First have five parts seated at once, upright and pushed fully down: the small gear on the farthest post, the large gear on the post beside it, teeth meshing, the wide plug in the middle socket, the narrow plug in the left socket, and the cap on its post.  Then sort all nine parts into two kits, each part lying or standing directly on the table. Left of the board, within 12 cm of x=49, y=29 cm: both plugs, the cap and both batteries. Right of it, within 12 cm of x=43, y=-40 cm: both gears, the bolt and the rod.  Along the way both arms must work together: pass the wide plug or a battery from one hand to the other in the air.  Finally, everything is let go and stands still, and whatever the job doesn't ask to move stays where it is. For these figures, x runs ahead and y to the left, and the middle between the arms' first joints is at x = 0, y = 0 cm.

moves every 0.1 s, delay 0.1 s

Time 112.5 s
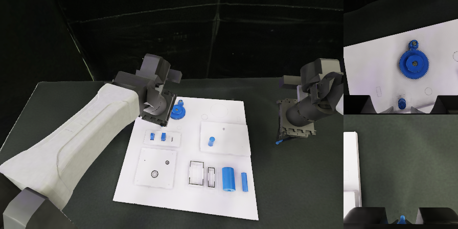C555 R581625311503596528599501483009 L491624328518588543592499462029

R498516493496500501491 L502509506
R498515493496500501491 L502508505
R498516493496500501491 L501508503
R497516493496500501491 L501509502
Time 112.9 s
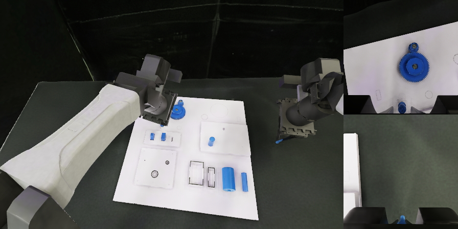C555 R581625311503596528599501483009 L491624329519588545592499462029

R498515493496500501491 L501509502
R498512494497500501491 L501509502
R498508497 L500508501
R499504499 L500505500
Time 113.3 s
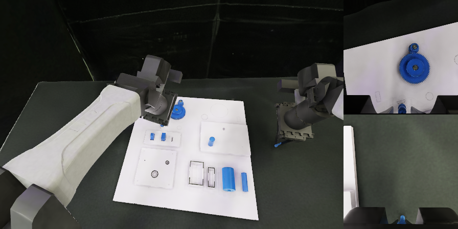C555 R581628309503597525599501483009 L492626330519588545592499462029

hold
hold
hold
hold
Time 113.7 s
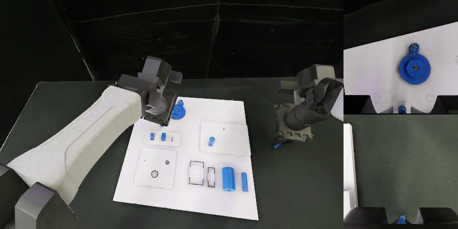C555 R581628309503597525599501483009 L492626330519587545592499462029

hold
hold
R499500500499500500525 L500501499499501500472
R499500499499500500525 L500500499500501500472
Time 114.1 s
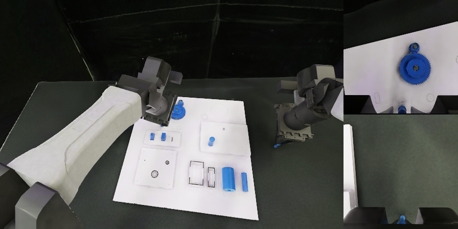C555 R581628310503597526599501483010 L492626330519588544592499462022

R500500499499500500522 L500500499500501500485
R500498500 L500500499500501500490
R500497500 L500500499500501500490
R500497500 L500500499500501500490
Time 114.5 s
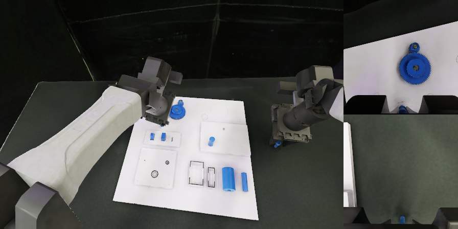C555 R581629309503597525599501483035 L492626330519588544592499462010

R500497500
R500488500 L500494499
R500479500 L500488499
R500471500 L499480499
R500466500 L498471499
R495463499501499500500 L492463499500499500490
R491460498 L486460498500498500490
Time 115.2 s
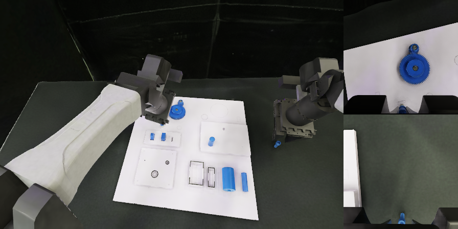C555 R581624311503597525599501483034 L492624330519587545592499462010

R478466502504495500500 L472470494498495501490
R464472507506492501500 L460477491498493501490
R467479505505493501500 L463478493499493501490
R465483508507493501500 L461477494500492500490
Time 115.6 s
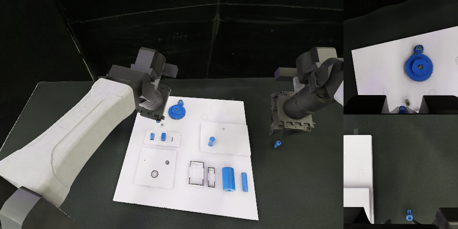C555 R575619312502597526599502488034 L487621330517588544594499465010

R466484512509494501500 L464477497503492499490
R460485517511493501500 L461480495503492499490
R466485516511494501500 L470478500504494499490
R465486517511494502500 L469476507507493498490
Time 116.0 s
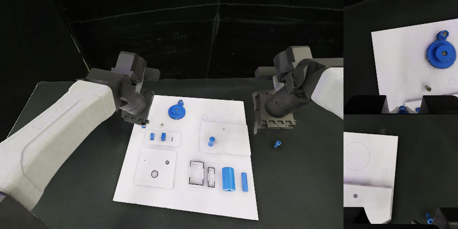C555 R564619315499596528600502497034 L475622326512591540596499472010

R465488519512494502500 L468476508508493498490
R460489521512493502500 L463478505507492499490
R466490518511494502500 L470476507507493499490
R464492518510493502514 L469476508508493499490
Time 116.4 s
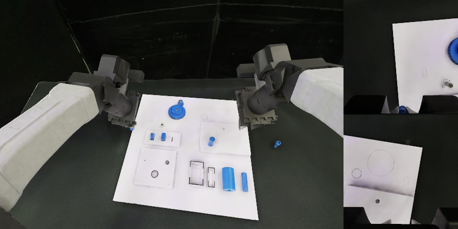C555 R554618319496594535600503505034 L465623326509591541598499479010

R464494521510493502514 L469478507508493499490
R459495523511492502508 L464479505507492499490
R464496521509493502500 L469477507507493499490
R463496522510493502500 L468477508507493499490
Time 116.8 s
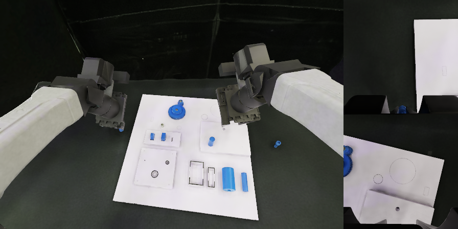C555 R543618322491591540599503514049 L456625325506591542599499486010

R462495524510493503500 L469478506508493499490
R457495527511492503500 L467479505507493500490
R463495523510493503500 L472478505507494500490
R462495522510493502500 L473478507507494500490
